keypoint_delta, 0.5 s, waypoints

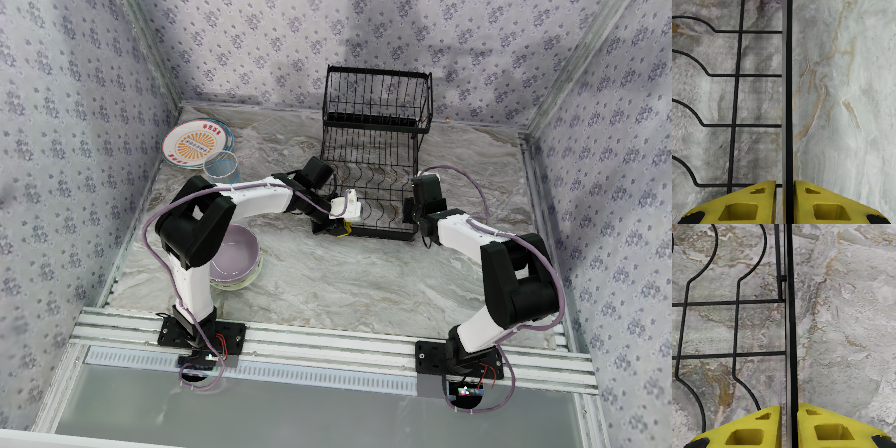R 230 883 554, 4 74 67, 99 3 -10, 4. L 41 883 488, 68 73 -7, -10 1 -99, 4. Camera 947, 1 87 49, 100 -1 0

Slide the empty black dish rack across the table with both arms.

R502498509469494510539493504 L502499511499497463507496532
